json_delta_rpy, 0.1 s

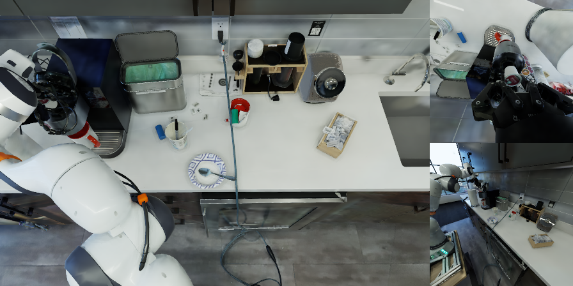R 631 498 361, 42 8 -90, -24 97 -3, 49. Camera 143 -49 1061, 45 2 -89, 3 -100 0

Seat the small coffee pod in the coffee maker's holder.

{"arm": {"position": {"x": -0.2, "y": 0.2, "z": -0.4}, "grip": 0.10}}
